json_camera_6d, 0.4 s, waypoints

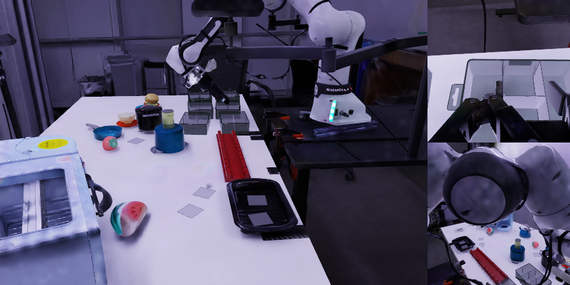R 64 -197 1695, 77 59 23, -1 38 -92, 56. Camera 534, 0 -92 -38
{"arm": {"position": [0.064, -0.197, 1.695], "rotation": [0.634, -0.711, -0.303, -0.013, 0.381, -0.924], "gripper": 0.056}}

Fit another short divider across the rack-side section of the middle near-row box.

{"arm": {"position": [0.065, -0.213, 1.683], "rotation": [0.636, -0.710, -0.303, -0.014, 0.382, -0.924], "gripper": 0.061}}
